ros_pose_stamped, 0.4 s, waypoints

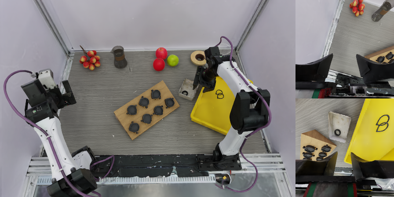R 353 -243 132, 28 10 -96, -25 -95 -17, 50. L 235 406 253, 75 19 -63, 29 -96 5, 84. Camera -173 15 951, 50 1 -87, -1 -100 -2
right_pose: {position: {x: 0.3527, y: -0.2428, z: 0.1324}, orientation: {x: -0.979, y: 0.139, z: -0.131, w: 0.068}}
right_gripper: {position: 0.0495}
left_pose: {position: {x: 0.2351, y: 0.4058, z: 0.2534}, orientation: {x: -0.892, y: -0.142, z: -0.428, w: 0.040}}
left_gripper: {position: 0.0842}

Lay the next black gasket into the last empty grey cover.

right_pose: {position: {x: 0.3812, y: -0.3954, z: 0.0591}, orientation: {x: -0.959, y: 0.275, z: -0.065, w: 0.024}}
right_gripper: {position: 0.0497}
